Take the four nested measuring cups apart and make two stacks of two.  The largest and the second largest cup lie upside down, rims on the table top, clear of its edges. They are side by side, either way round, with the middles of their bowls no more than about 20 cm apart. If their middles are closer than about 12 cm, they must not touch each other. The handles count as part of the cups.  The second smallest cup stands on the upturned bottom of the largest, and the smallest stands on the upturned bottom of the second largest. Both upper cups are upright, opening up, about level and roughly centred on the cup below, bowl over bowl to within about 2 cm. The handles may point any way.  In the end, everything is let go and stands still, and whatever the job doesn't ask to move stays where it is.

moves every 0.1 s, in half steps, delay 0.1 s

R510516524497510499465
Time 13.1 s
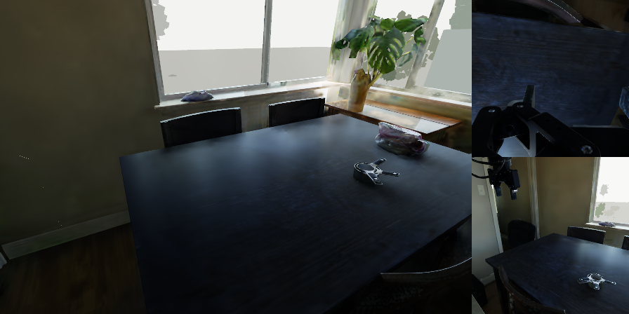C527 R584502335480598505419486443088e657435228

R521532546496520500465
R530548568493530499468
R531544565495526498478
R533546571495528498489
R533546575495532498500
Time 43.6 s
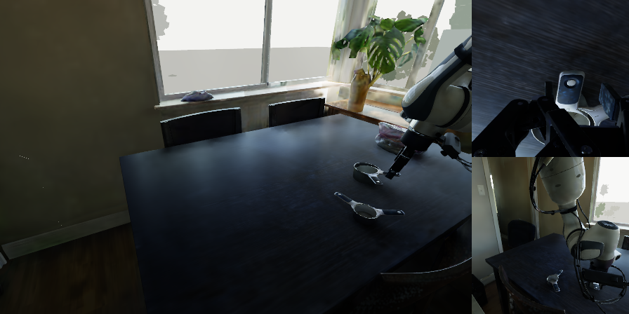C527 R631608424481597515434499425053e645462336

R506516510
R506514510
R506514510
R506514509
R503512507
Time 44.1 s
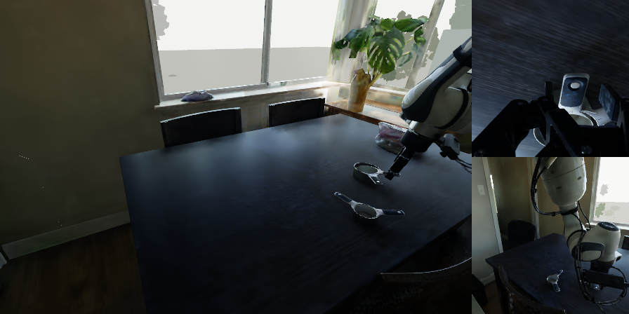C527 R632609425481597516434499425053e645463336

R502508504
hold
hold
hold
hold
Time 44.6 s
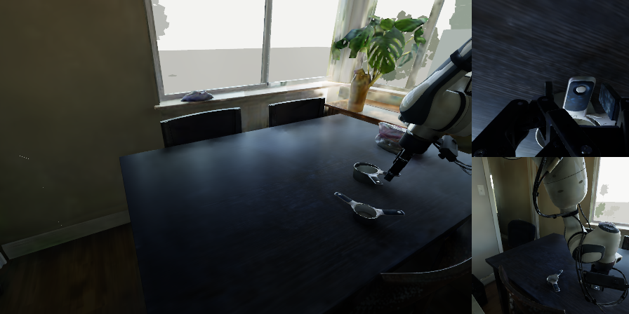C527 R632610426482597516435500424053e645464337

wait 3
R499496498
R499496498
R499496498
R499498498498500501460
R499498498498500501460
R499498498498500501460
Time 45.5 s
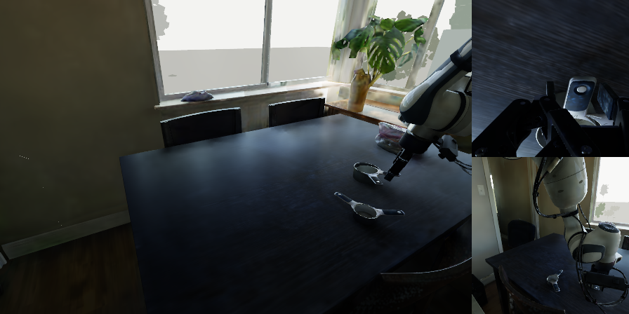C527 R632610426482597516435500424039e645464337

R499498498498500501461
R499498498498500501471
R499498498498500501475
R500468489498500501475
R501436480498500501475
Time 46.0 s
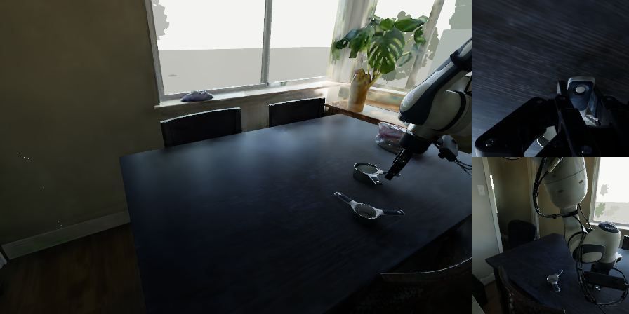C527 R632610426482597516434500425026e645462336

R499408472
R497388460499498498490
R480396452498490486490
R464410448498484473490
R446442453495478461490
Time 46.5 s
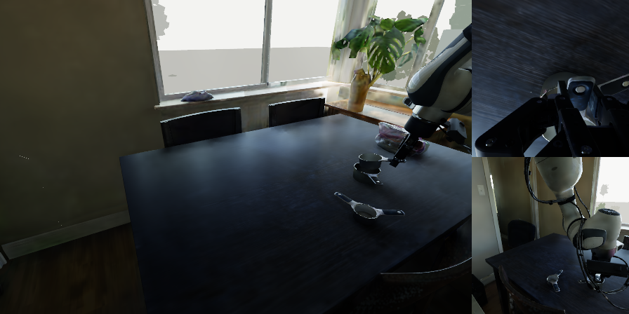C527 R632593424487598515437504422026e639453330

R433468463494476455490
R431486470496474452490
R437494478497474451490
R445498481498474453490
R452498487498474453490
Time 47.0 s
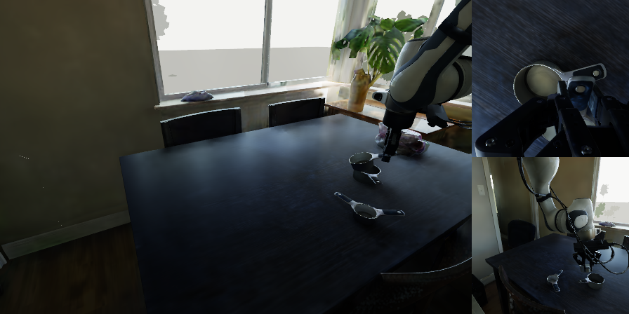C527 R618589420515598513456519412026e618448325

R452498494498474453490
R451502501497474451490
R447504507499472451490
R444508510499472451490
R442510511499472449490
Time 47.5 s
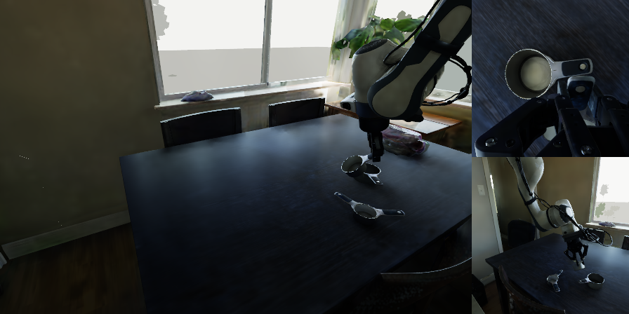C527 R608586417542589517479528406026e601450320

R443510513499472449490
R443510513499472449490
R441510515499472449490
R441510513499472449490
R439510514497472450490
